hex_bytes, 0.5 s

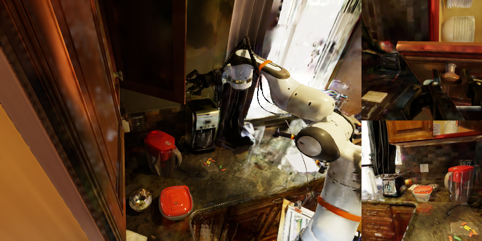R 9 342 803, -95 20 -26, -19 -98 -4, 31. Camera 922, 0 56 83, 100 0 0

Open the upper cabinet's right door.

7FA80D8027F07EF8014CB
